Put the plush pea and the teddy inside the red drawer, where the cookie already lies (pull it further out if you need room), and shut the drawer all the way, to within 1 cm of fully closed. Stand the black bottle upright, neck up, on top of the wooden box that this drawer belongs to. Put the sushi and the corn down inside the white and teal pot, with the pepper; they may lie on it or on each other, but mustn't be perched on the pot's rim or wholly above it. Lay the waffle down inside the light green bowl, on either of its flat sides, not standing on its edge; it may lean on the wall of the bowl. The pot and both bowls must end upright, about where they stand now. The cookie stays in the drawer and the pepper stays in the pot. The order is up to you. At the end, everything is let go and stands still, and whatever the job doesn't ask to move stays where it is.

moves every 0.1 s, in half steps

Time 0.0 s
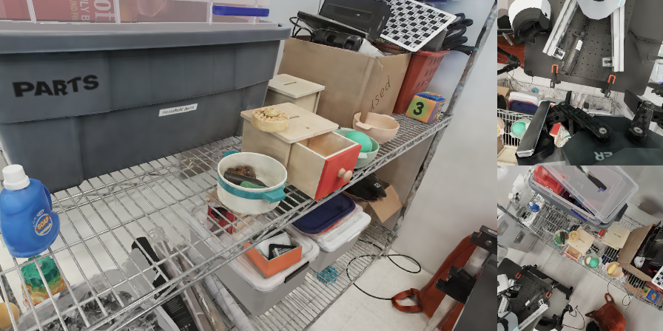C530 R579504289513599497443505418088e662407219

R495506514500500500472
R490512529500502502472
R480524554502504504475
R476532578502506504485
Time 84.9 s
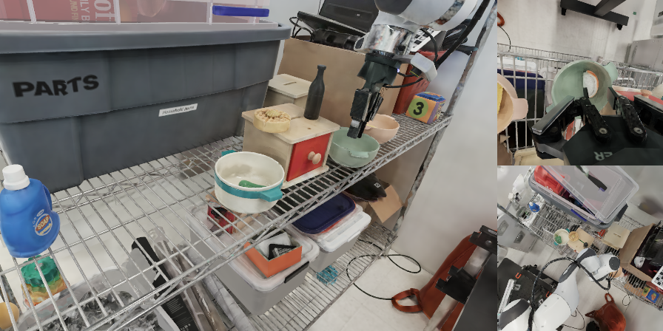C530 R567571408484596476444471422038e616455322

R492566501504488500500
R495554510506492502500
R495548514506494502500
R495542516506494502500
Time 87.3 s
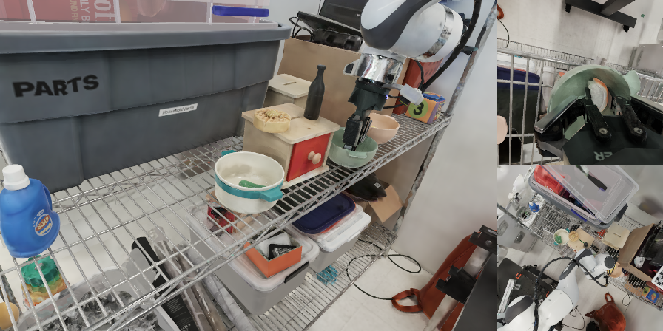C530 R565584407485596478448473419031e615462324

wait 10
R502490496
R502476494
R503458492
R503438490
R505416488
R507400483
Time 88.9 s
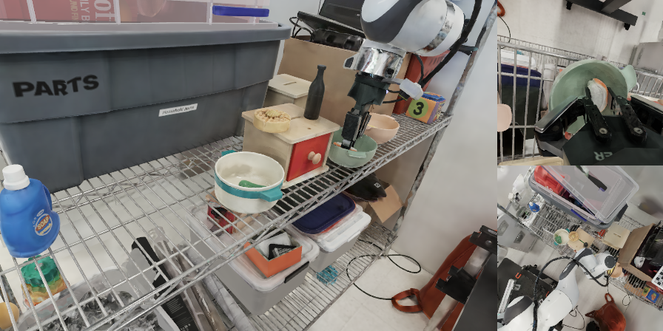C530 R564580409484597480448475418031e615459323

R508372471498496498490
R509352461498494498490
R504336446502488496490
R508370445500490496490
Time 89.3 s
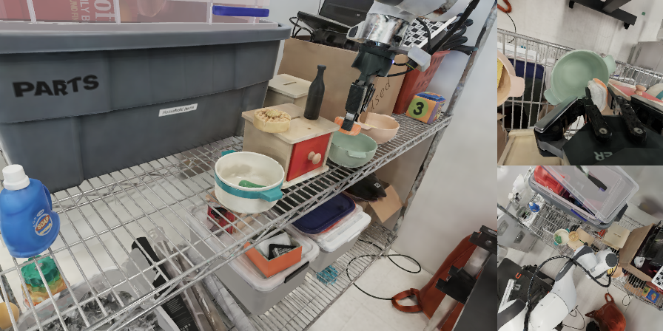C530 R562563409484597483451477416031e615449320

R507370433502488494490
R500396418503484492490
R491412404505478492490
R482424397509476489490
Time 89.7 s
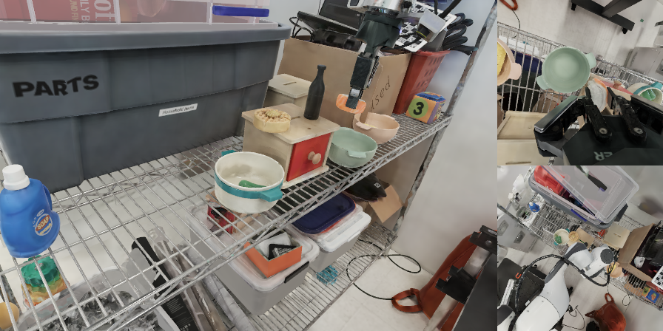C530 R558550403487598484458480412031e615437314

R476442392513474489490
R471456388515472489490
R473468386515472489490
R473476388515472489490
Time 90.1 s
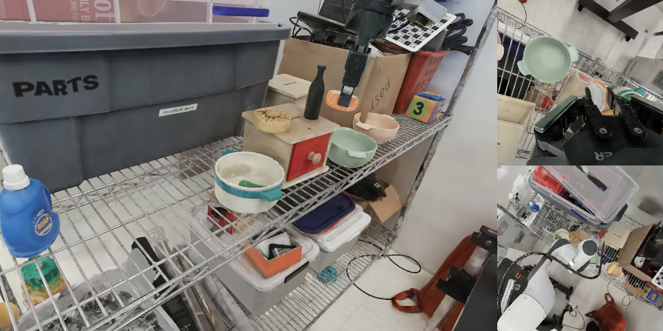C530 R549546391492599490470488405031e612428307

R476480392517474489490
R476482396517474489490
R470488402517474489490
R465494410517474489490
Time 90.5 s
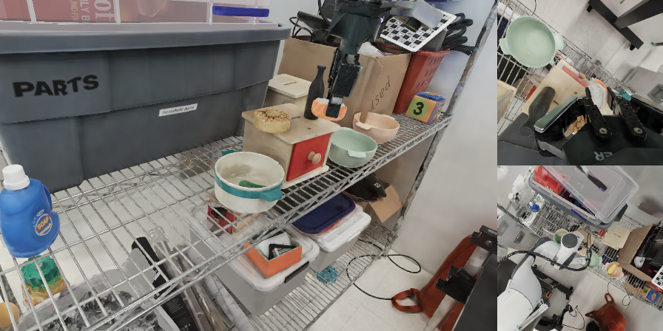C530 R540547379497600498487497401031e609423301

R466496420517478489490
R459506435517478489490
R454512447519478488490
R455516459519480488490
